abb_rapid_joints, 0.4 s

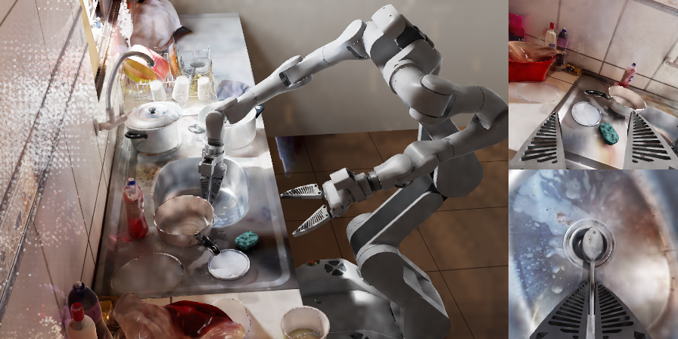R joints -7 -38 -62 -72 -4 -40 55, 560 -207 -121, 13 18 -98, 95 -31 7, 8. L joints 126 -18 -8 -163 -16 23 -13, 332 262 177, 92 1 -38, 15 -94 32, 119. Camera 564 1572 1241, -8 -82 -56, -100 10 0
T_ROB_R: MoveAbsJ [-7.4,-37.6,-61.8,-72.1,-3.8,-39.8,55.2], vmax, fine, tool0;
T_ROB_R: g_MoveTo 7.9;
T_ROB_L: MoveAbsJ [126.3,-18.2,-7.7,-163.3,-16.0,23.1,-13.0], vmax, fine, tool0;
T_ROB_L: g_MoveTo 119.2;

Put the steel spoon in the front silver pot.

T_ROB_R: MoveAbsJ [-6.5,-40.5,-61.3,-78.3,-3.7,-43.7,57.6], vmax, fine, tool0;
T_ROB_R: g_MoveTo 0.0;
